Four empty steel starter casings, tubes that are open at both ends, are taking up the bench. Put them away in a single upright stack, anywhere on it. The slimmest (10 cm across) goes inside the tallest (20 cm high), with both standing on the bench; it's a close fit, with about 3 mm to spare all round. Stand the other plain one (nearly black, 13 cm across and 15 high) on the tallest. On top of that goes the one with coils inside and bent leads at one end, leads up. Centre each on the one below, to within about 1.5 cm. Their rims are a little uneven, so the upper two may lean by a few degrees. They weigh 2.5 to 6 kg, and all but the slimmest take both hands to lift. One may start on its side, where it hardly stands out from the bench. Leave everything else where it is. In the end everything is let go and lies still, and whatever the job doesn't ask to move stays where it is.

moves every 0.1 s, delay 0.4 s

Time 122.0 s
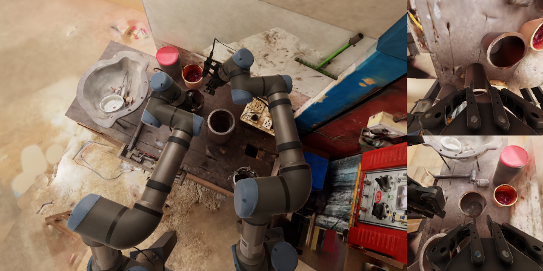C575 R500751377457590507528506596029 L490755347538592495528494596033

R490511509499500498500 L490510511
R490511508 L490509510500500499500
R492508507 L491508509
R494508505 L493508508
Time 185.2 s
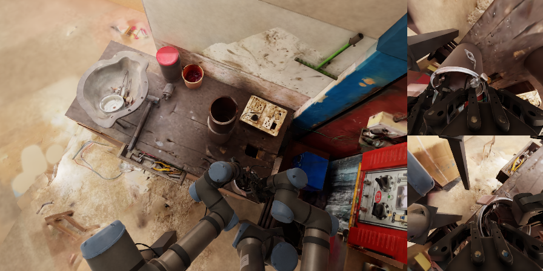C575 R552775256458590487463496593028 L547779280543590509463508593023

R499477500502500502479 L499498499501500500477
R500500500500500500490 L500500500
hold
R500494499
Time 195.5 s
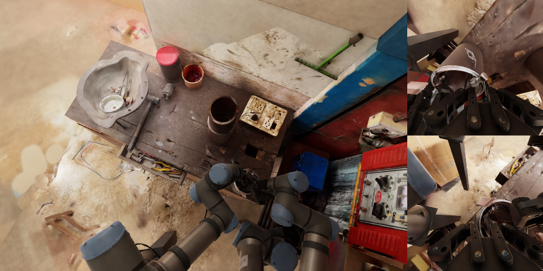C575 R550778254457590489463494592025 L547779279542590510463507592023

R499497501 L504490501
R499496501 L503490501
R499496501 L503489502
R499495501 L504488502
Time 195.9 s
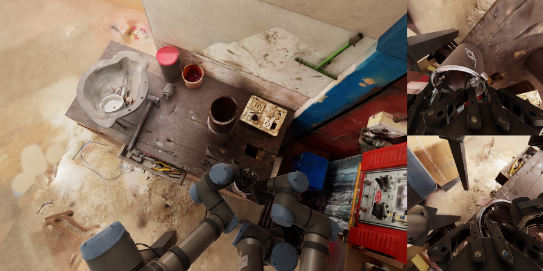C575 R550778254457590489463493593025 L547779279542590510463507592023

R499496501 L504488501
R499495501 L504488501
R499497500 L504490501
R500497501 L504490501
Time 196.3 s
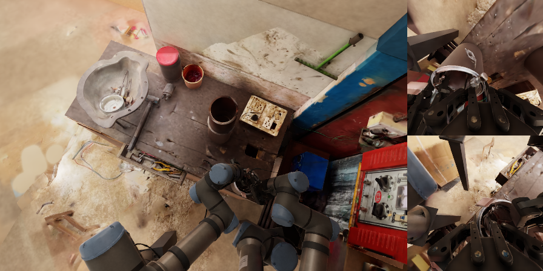C575 R550777254457590489463494593025 L547778279542590510463507592023

L504491501
L504491501
L504491501
L504491501
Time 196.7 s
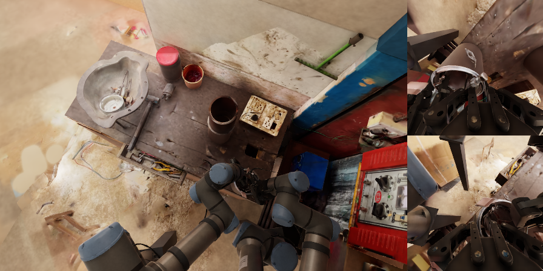C575 R550777254457590489463493593025 L547777279542590510463507592023

L504491501
L504491501
R499499500 L504492501
R499499500 L504492501
R499500501 L504493501
R499501501 L504494501
R499501501 L504494501
R499502500 L504495501
L504495501
R499502500 L504495501
L504495500
L504495500
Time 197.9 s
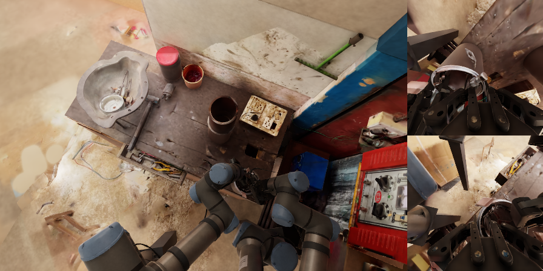C575 R550777254457590489463493592025 L547777279542590510462507592023

R499501500 L504495500
L504495500
L504495500
L504494501
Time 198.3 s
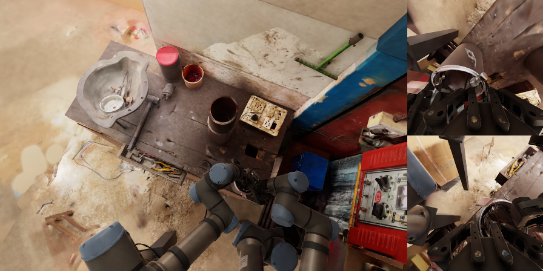C575 R550778254457590489463493592025 L547778279542590510462507592023

L504494501
L504494501
L504494500
L504494500
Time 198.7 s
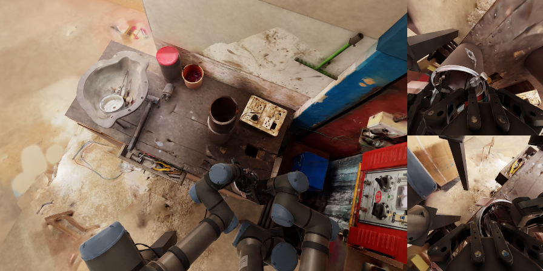C575 R550778254457590489463493593025 L547779279543590510463507592023

L504494501
L504494501
R500500500 L504495501
L504495500
L504494500
L503494501
L503494501
L503494501
L503494501
L503494501
L503494501
R499500500 L503495501
L503495501
L504495501
L504494501
L503494501
L503494501
L503494500
L503494500
L503494501
L504494501
R499500500 L504495501
R499501500 L504495501
L504495501
L503494501
L503494501
L503494500
L504494500
L504494500
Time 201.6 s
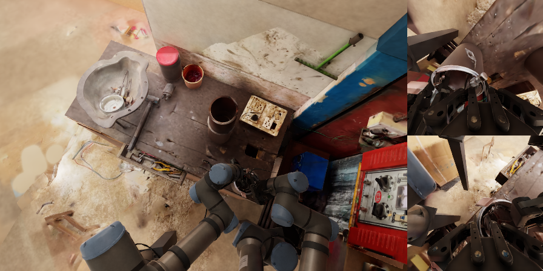C575 R550778254457590489463493593025 L547779279543590510463507592023

L503494501
L503494501
R499500500500500500514 L503494500501500498514
R499500500500500500510 L503494500501500498512
R499500500500500500510 L504494500501500498512
L502496500500500500507
L502499499
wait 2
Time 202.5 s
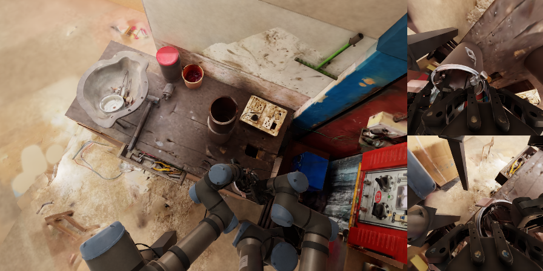C575 R550778254457590489463493592036 L547778279544589511462507592035

hold
hold
hold
hold
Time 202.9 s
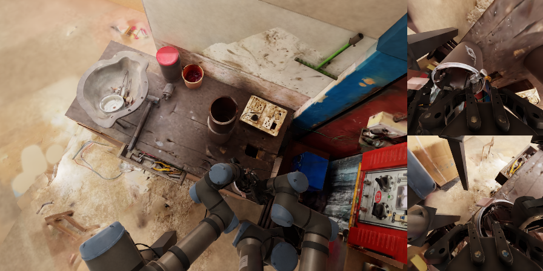C575 R550778254457590489463493593035 L548778280543589511462507592034

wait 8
L501501499
R500500500 L500502499
R501500499 L500502499
L500504499
L499505499
L498506499499500502500
R501501500 L498505499
L498504499
L499503499
L499503500
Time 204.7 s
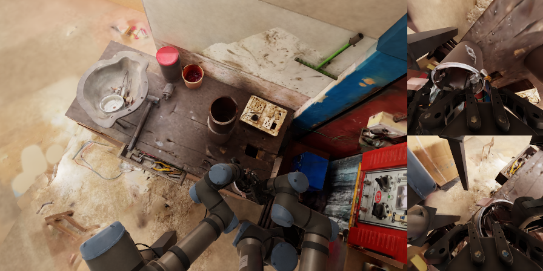C575 R550778254457590489463493592035 L548778279544589511462507592034

hold
hold
hold
R500500500499500500491 L500500500500500500491
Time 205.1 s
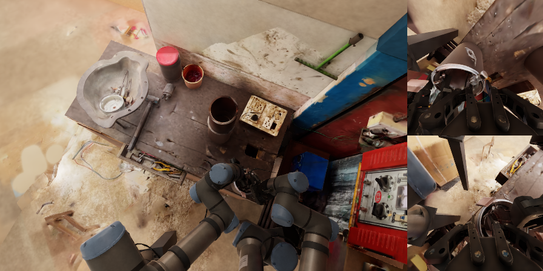C575 R550779254457590489463493593035 L547779279543590511462507592034

R500500500499500500491 L500500500500500500491
R500499500500500500492 L500500500500500500491
hold
hold
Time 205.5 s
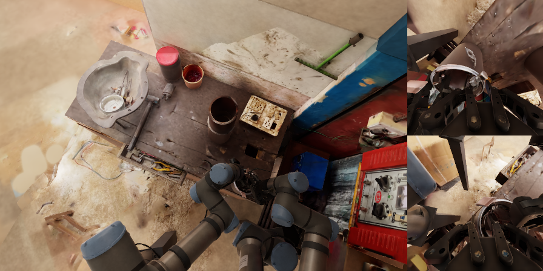C575 R550779254457590489463493593034 L547779279542590511462507592034

hold
hold
hold
hold
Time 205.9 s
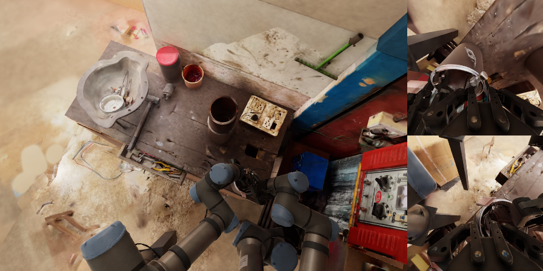C575 R550778254457590489463493592026 L547779279542590511462507592025

hold
R500500500500500500474 L500500500500500500474
R500500500500500500474 L500500500500500500474
R500500500500500500476 L500500500500500500475
R500500500500500500476 L498498498500500500476
R500500500500500500476 L500497499500500499476
L500500500500500500476
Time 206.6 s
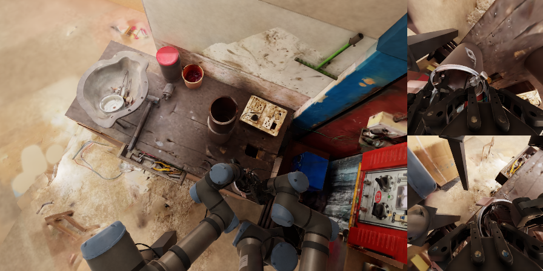C575 R550778254457590489463493593024 L547779279542590510463507592023

L500500500
hold
R501500501 L499499500
L499499499
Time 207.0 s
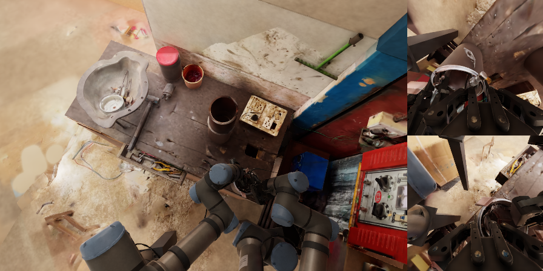C575 R550778254457590489463493593024 L547779279542590511462507592023

R501499501
R501494499
R500494498 L500499500
R500494500
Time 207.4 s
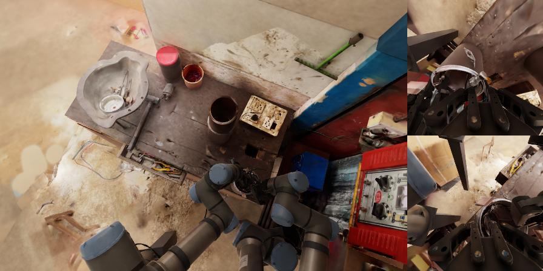C575 R550778254457590489463494593024 L547779279542590511462507592023

R500490500
R500488499
R500487500
R500484500
R500486506 L499496498
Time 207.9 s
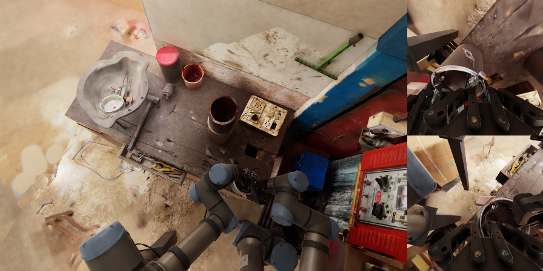C575 R551779254457590488463494593023 L547779279542590510463507592022

R500483505 L499496498
R500485506 L499496499
R501481507 L501497500
R500500500500500500490 L500500500
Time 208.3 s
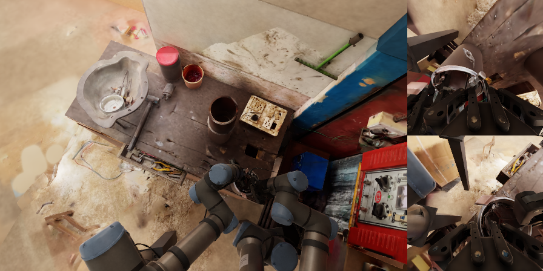C575 R551780254457589487463495593024 L546779278542590510462507592022

R500500500
R502490500500500499475 L500501499
R502490501500500499476
R502491502500500500476 L499500499
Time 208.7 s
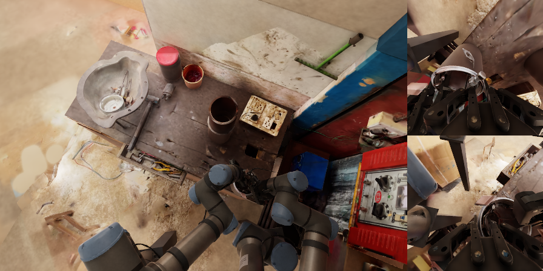C575 R550781253456589487463495593024 L546779278542590510462507592022

R504483499501500499475
R504482500501500499475
R504482502501500499475 L500499500
R504481502 L500499499
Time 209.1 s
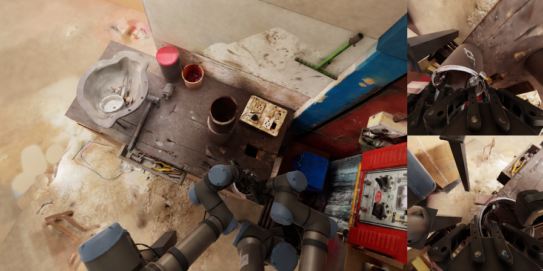C575 R550781253456589487463496593025 L546779278542590510462507592022

R505476501
R504479506 L500499499
R505470505
R505466508
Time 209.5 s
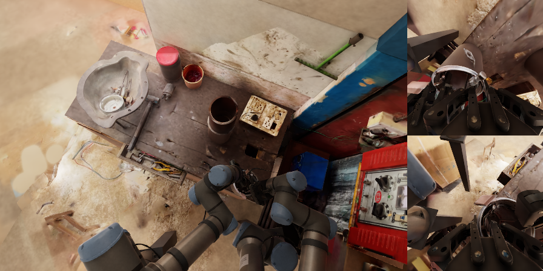C575 R550781252456589486463497593025 L546779277542590510463507592022

R505466509
R503471510
R506466510
R504471510
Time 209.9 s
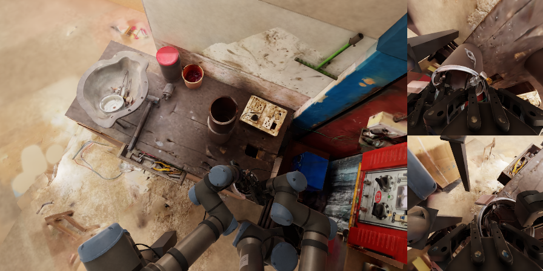C575 R550780252457589486463497593024 L546779277542590510462507592022

R506468513503500499514 L501499503500500500514
R502478511504500500511 L501499501500500500513
R500500500500500500511 L500500500500500500512
R500500500500500500505 L500500500500500500508
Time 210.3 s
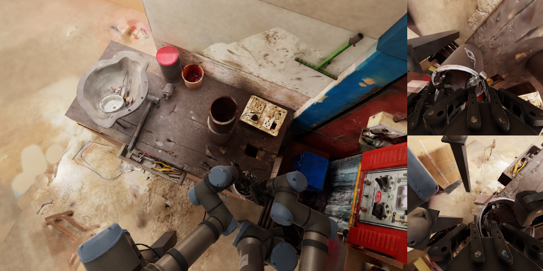C575 R550778252457589484463498593024 L546779277542590510462507592022

R501498500 L501498502
hold
hold
hold
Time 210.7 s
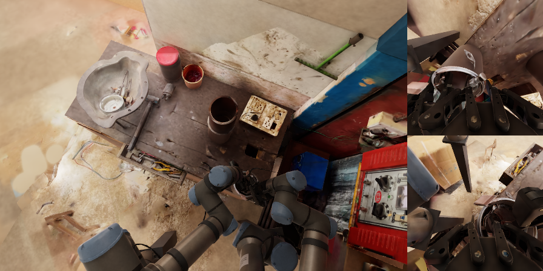C575 R550781251456588484463499593035 L546779276542590509463508592035

R500499501 L501501501
R501498502502500500500 L501501502
R501497503 L502501503
R501497504 L501501502
R500498503501500500500 L501501502
R500498503502500499500 L501501501
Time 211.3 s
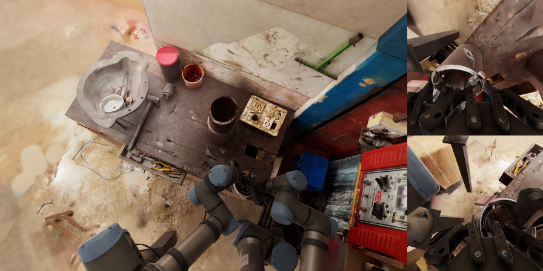C575 R550781251456588483463499593035 L547779277542590510463508592034

R501497502 L501501502
R500498502 L501501502501500499500
R501498502501500500500 L501500502
R501497503502499500500 L501500503
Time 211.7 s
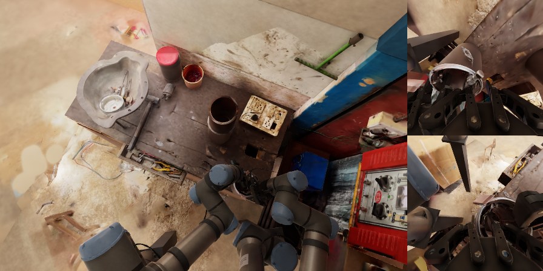C575 R550780252456589485463497593035 L547779278542590509463508592035

R501497503 L501501503
R500497503502500500500 L501501503
R500497503 L501501503
R501497503502500500500 L501500503
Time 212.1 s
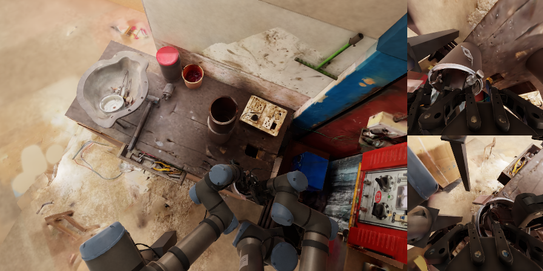C575 R550780253457589487463496593035 L547779278543590510463507593035

R501498502 L501500503
L500500503
L500500502
hold
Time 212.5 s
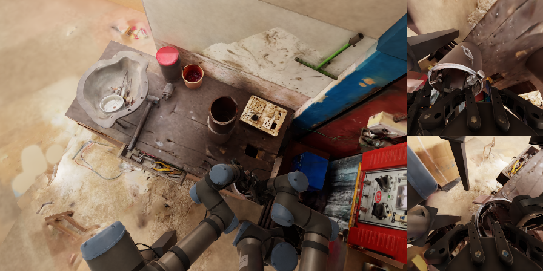C575 R550779253457590488462494592035 L548779278543590510463507593035

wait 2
R500500500500500500491 L499500501501499500491
R500500500500500500491 L499500501501499500491
R500500500500500500492 L500500501501499500491
L499499500
hold
